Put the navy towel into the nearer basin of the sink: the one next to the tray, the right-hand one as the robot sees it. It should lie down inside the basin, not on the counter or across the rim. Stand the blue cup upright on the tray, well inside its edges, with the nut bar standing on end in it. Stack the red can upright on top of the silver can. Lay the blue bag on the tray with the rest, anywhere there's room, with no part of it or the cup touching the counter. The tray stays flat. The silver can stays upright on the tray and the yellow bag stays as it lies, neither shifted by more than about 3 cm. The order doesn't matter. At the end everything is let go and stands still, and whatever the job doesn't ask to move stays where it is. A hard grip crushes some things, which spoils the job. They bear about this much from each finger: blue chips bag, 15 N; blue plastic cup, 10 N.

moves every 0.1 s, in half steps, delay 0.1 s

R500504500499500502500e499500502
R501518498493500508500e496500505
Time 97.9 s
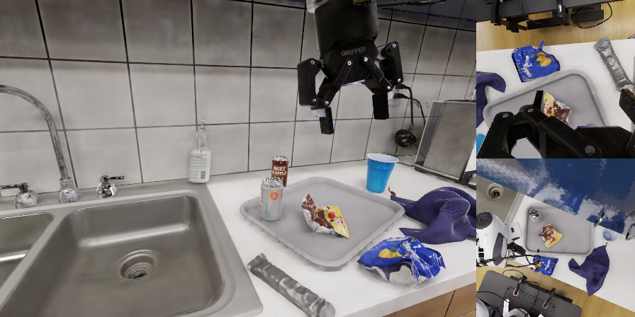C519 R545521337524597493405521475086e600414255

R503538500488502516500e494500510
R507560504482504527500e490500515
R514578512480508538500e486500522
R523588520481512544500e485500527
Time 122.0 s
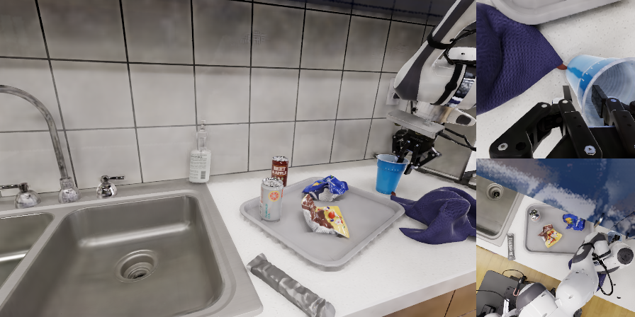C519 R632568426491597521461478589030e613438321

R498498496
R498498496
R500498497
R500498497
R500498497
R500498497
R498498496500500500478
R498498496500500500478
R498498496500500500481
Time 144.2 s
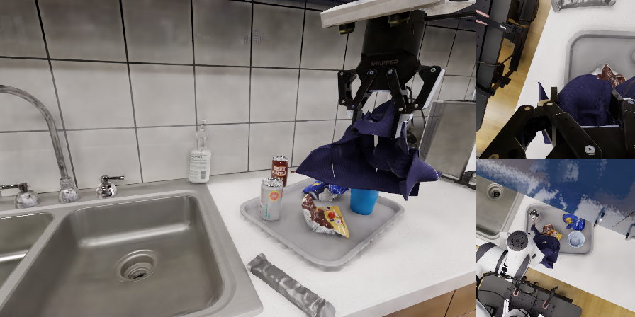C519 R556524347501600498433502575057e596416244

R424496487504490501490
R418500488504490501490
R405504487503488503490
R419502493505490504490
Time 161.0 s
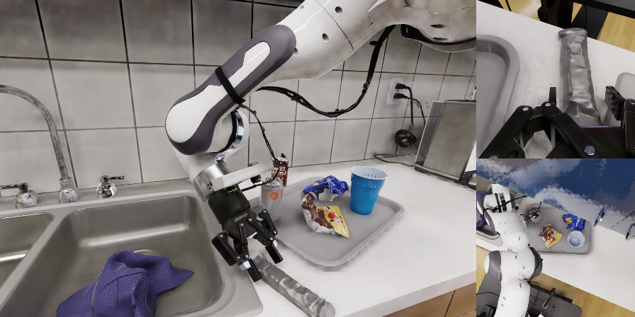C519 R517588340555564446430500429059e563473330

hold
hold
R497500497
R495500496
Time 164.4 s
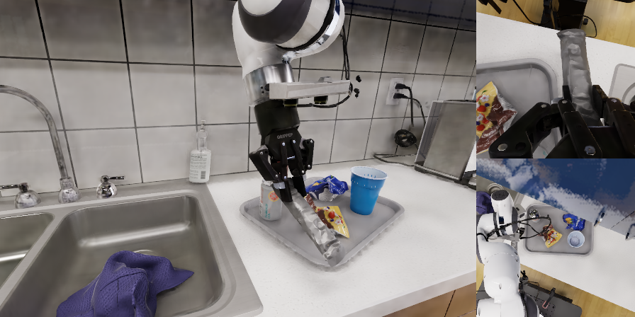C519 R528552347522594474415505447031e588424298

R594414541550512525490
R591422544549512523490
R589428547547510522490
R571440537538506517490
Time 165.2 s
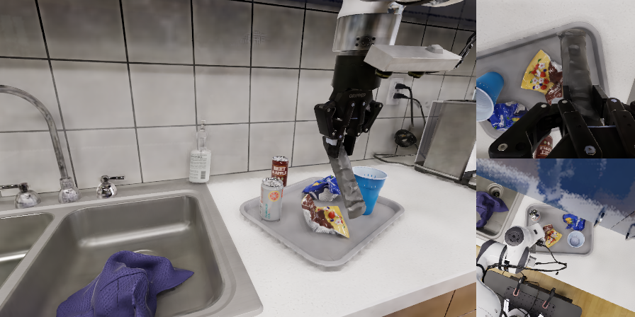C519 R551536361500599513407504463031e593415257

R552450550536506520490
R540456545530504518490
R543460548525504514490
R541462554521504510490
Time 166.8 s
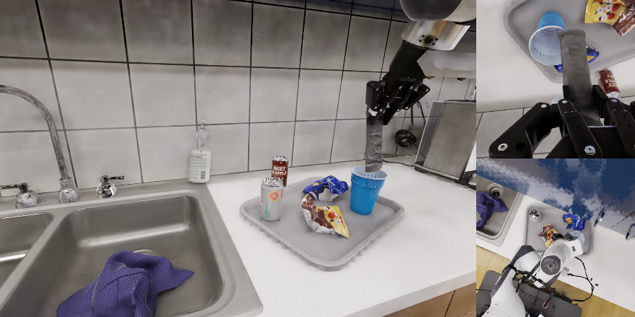C519 R584525392493590544401500483031e597414263

R515490563504500501490
R510488556
R508490549
R506490545
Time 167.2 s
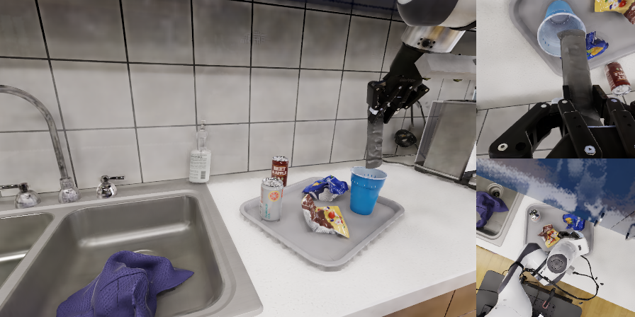C519 R587525397493589545401500485031e597414268

R506490542503498500490
R506490542
R506490542
R504490538
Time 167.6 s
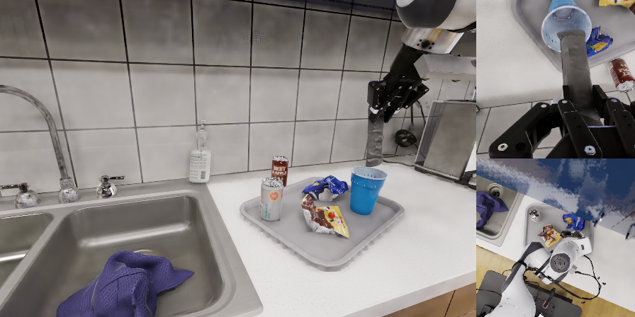C519 R589525400493589546401500486030e598414270

R500490534
R496490529
R496490526
R495490525
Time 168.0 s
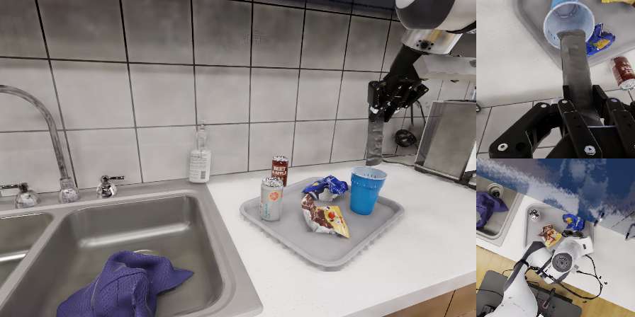C519 R590525401493589546401499487030e599414271

R495490525
R496494520
R498498514
R500500506
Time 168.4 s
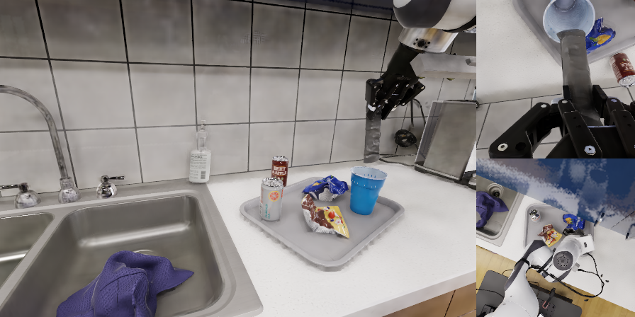C519 R589524404493588547401500486030e599414273

hold
hold
R500500494
R500500494
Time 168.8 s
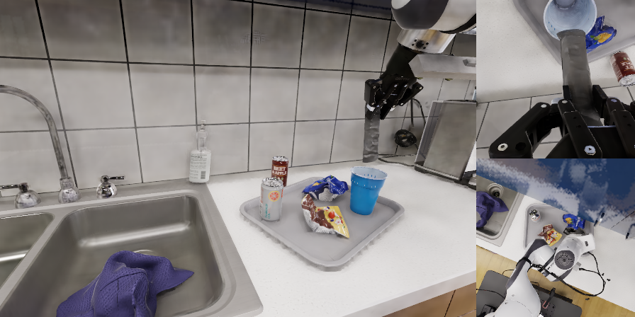C519 R589524405493588547401500485030e599414274

R500498494
R498498496
R500498497
R500496497
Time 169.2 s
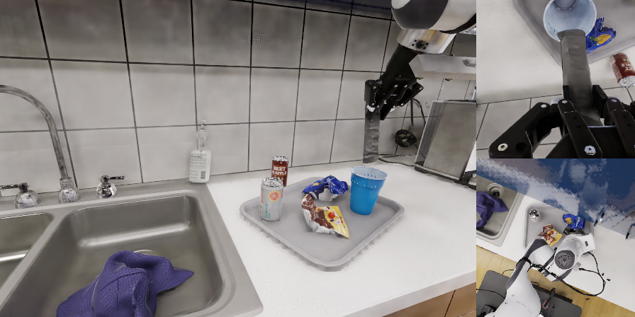C519 R589524404493588546401500485030e599414274

R500496497
R500496497
R501518493501498498490
R502542489501494498490
R503570490501494498490
R502590494
R499602502
R496606505
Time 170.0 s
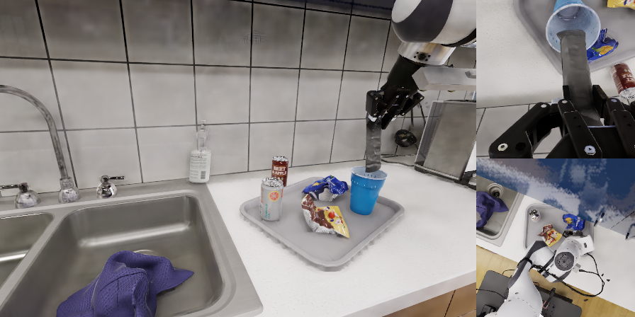C519 R590532402493589545402501482030e600415278

R493602508
R493590508
R491576508
R493552508
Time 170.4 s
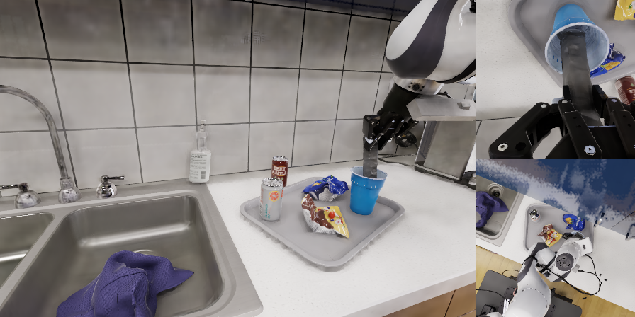C519 R590545402492589545402501482030e602418288

R492542506
R493536508
R493534508
R493532508
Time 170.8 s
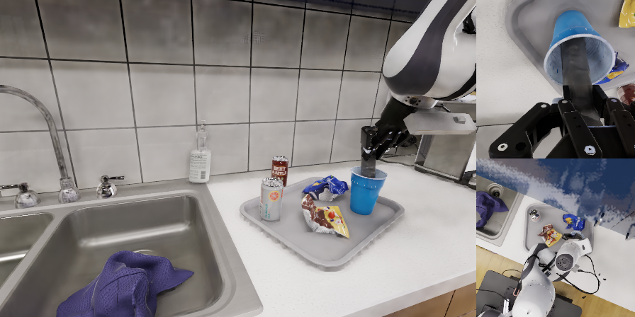C519 R590551402492589545402501481030e603420294

R493530508
R493530508
R493528508
R493528508
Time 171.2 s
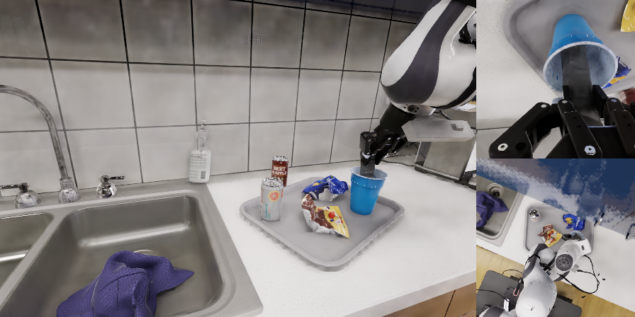C519 R590554402492589545402500481030e603421297

R495522509
R495516509
R495510509
R495508509
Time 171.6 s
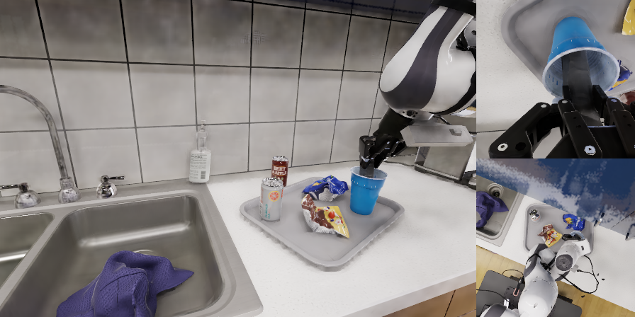C519 R590556402492589545402500482030e604422299

R495508509
R495508506
R496508505
R497504503
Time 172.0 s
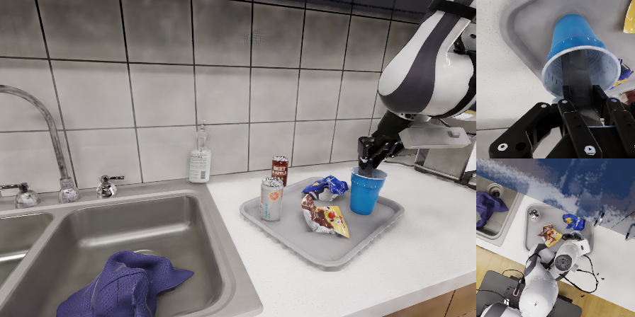C519 R590557403492588546402501481031e603422300

hold
hold
hold
hold
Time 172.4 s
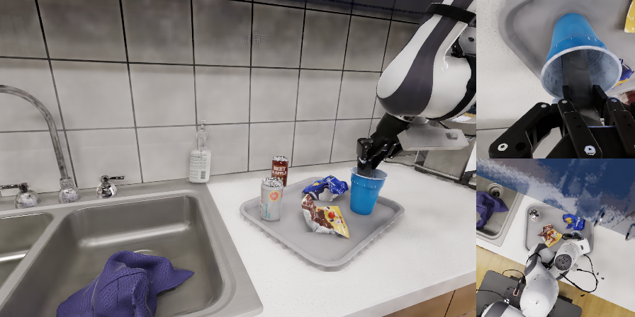C519 R589558403492588546402501481031e603423301

hold
hold
hold
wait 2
R500498497500500500531
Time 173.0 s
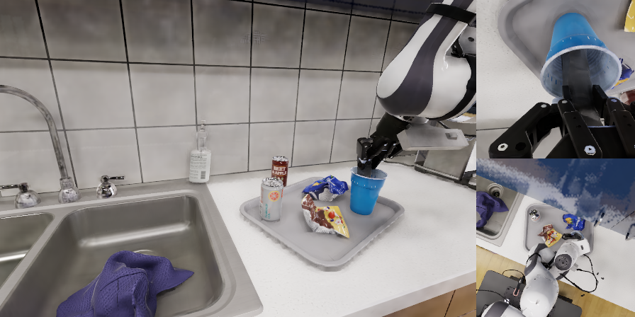C519 R589558403492588546402501482031e603423301

R500498497500500500531
R500498497500500500531
R500498497500500500524
R500498497500500500515
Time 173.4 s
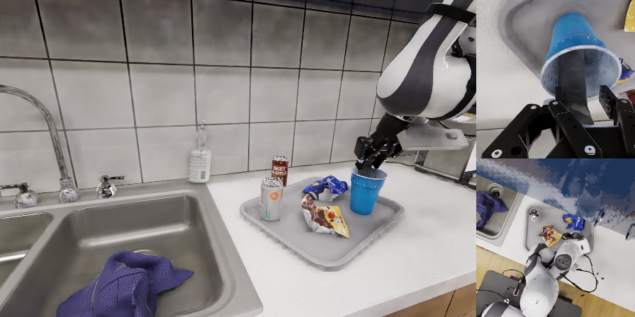C519 R589558403492588546402501482051e603423301

R500498497500500500506
hold
hold
hold
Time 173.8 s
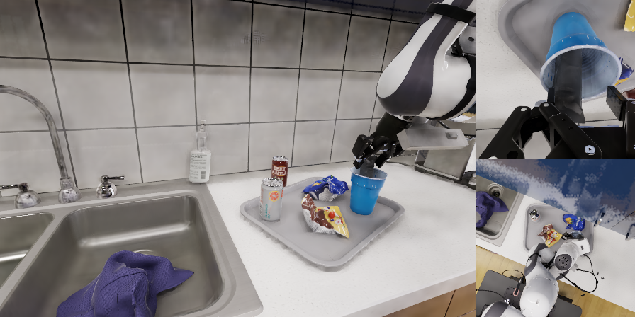C519 R589557403492588547402501482062e603423301

hold
R501500496
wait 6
R503478497
R504456493
R500418487498500499524
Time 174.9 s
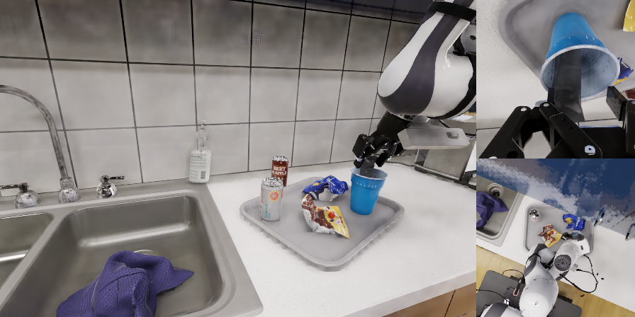C519 R589556403492588547402501482062e603422299

R497388482497498500524
R472406499497492500522
R447438515500484500512
R433476532500480500500
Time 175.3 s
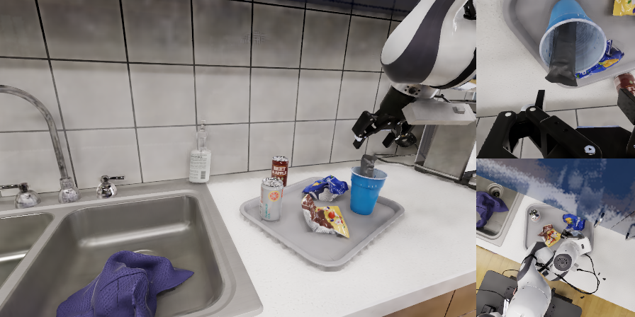C519 R588543403491588547402501481085e602418289

R426504550499478502500
R420516563499476502500
R416522573499474502500
R412526578499474502500
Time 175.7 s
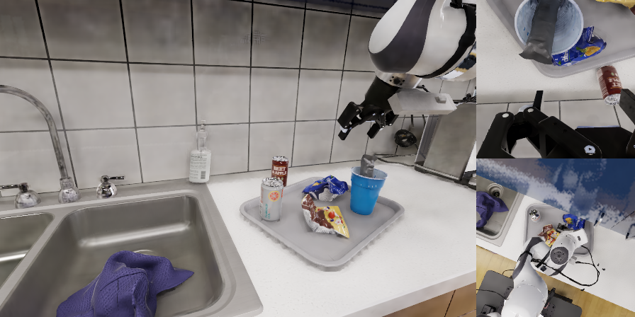C519 R578540407487587548404501472087e601418289

R411528579499474502500
R414528579499474502500
R417536579499476502500
R418544577499478502500
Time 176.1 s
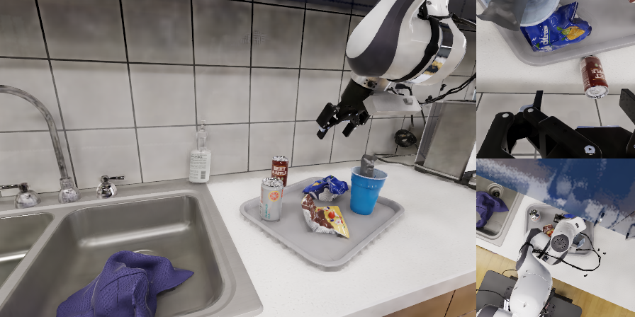C519 R565541416481586547408500462087e600422298

R419550576497478500500
R425564572498484499500
R430572572498488499500
R435576566498494499500
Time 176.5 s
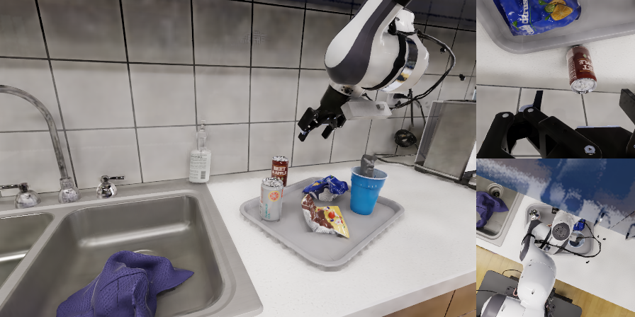C519 R554545423477586545411500454087e599427308

R450564555
R457560550
R465552544
R469548542
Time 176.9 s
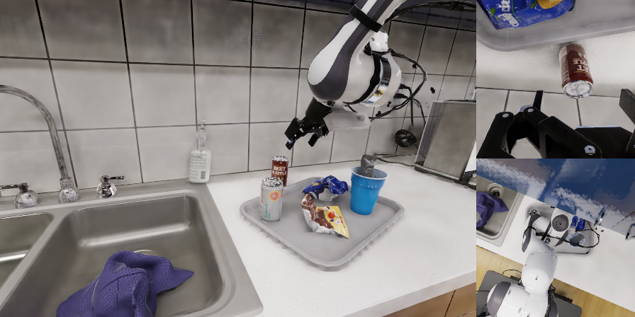C519 R547553429476587544412499453087e595433316

R472546539
R476542534
R478538531
R481536528
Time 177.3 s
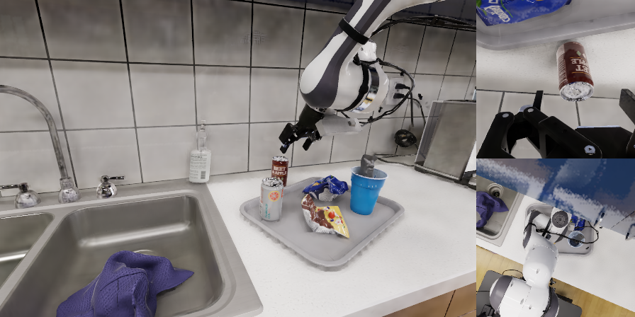C519 R544557431476587543412499453087e592437319

R482534527
R481534526
R482534524
R486530522
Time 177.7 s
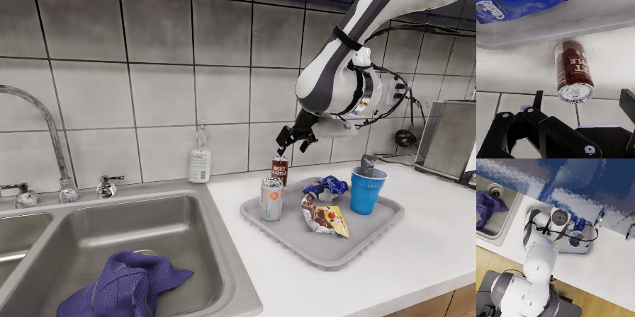C519 R542559433476587543412499453087e591439321

R489526519
R492522519
R494520516
R493520515
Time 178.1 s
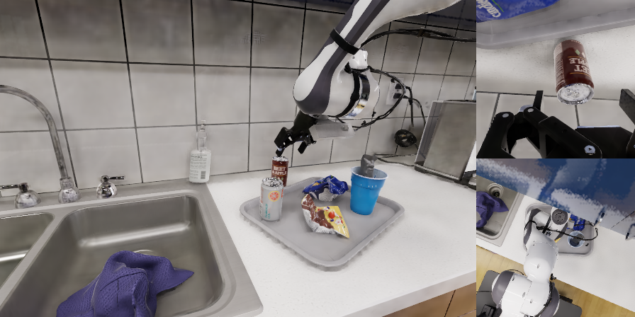C519 R542560434475587543412499453087e590440322

R494520513
R492518512
R495514509
R498508506
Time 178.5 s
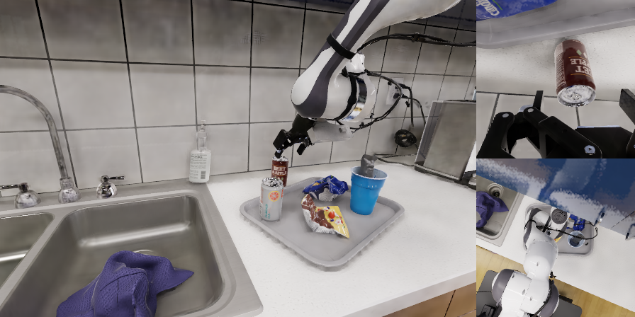C519 R541562435476587544412500453087e589442323

hold
hold
R501496498
R501496498
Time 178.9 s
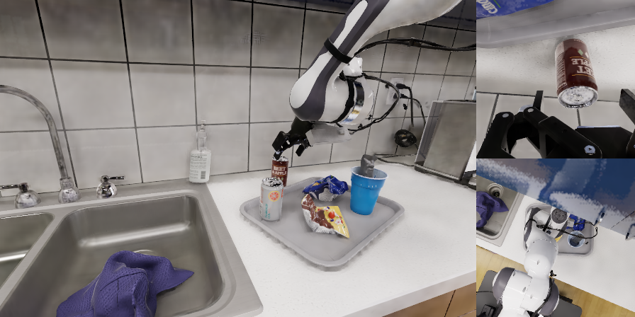C519 R541563436476586544412500453087e588443324

R501496496
R501498496
R501498496
R501498496
R501498496
R501498496
R496510507
R490522518
R486536525
R485546529
R484550531
R488540526
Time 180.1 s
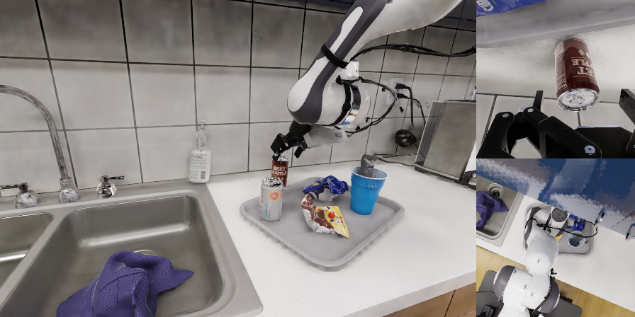C519 R540566438476587544412500453087e588445326

R489534525
R490528523
R490526523
R492526522
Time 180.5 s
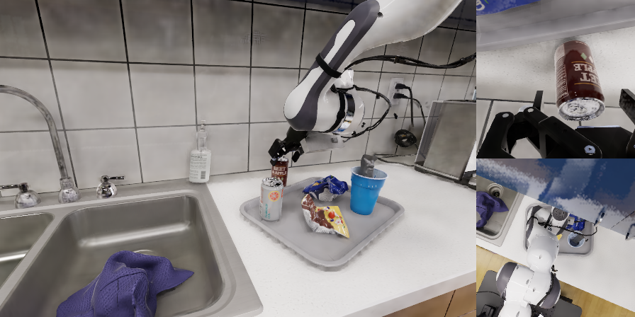C519 R539570440476587544412500453087e587449328

R490528521
R490528521
R493526518
R494520516
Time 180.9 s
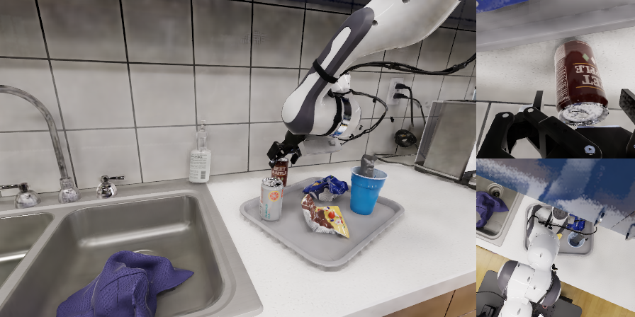C519 R538572441476587544412500452087e586451330

R497514513
R497510513
R497510510
R497510510
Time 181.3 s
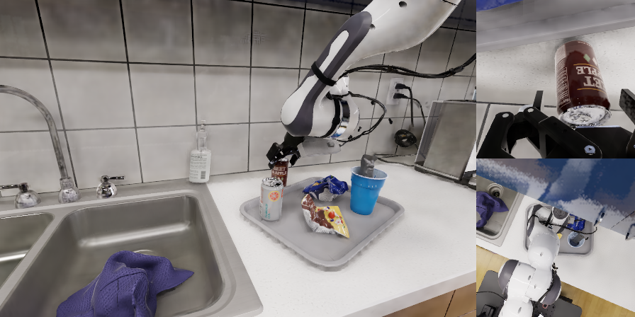C519 R537573442476587544412500453087e586453330

R496510507
R498508506
R499504504
hold
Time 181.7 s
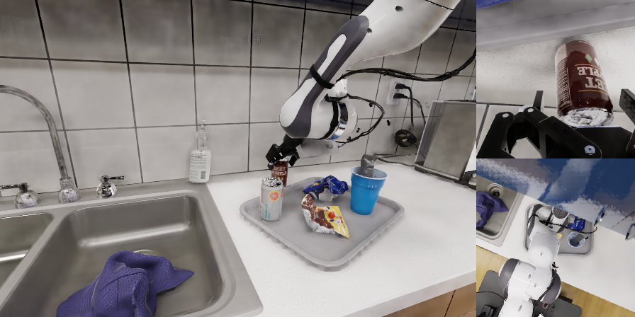C519 R537574443476587544412500452087e585454331

hold
hold
hold
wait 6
R500498497500500500460
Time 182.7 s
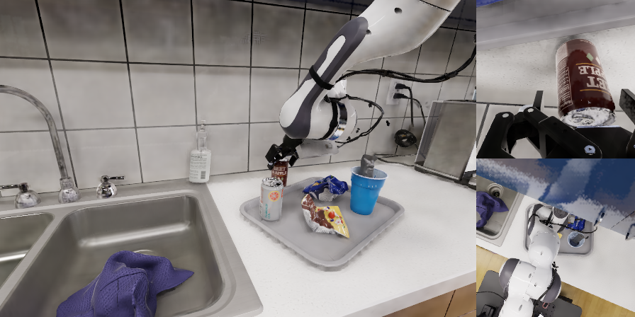C519 R537574443476587544412500453087e585454331

R500498497500500500460
R500498497500500500460
R500498497500500500460
R503498497500500500460
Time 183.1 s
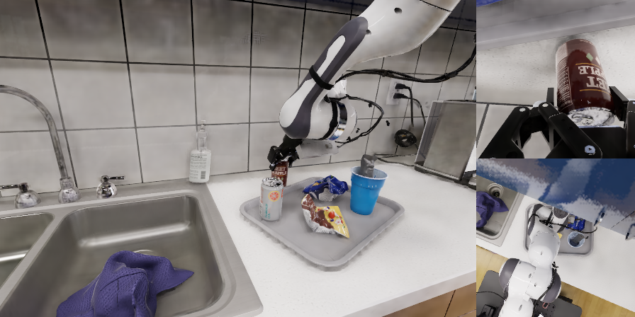C519 R537574443476587544412500453061e585454331

R503498497500500500460
R503498497500500500460
R503498497500500500460
hold
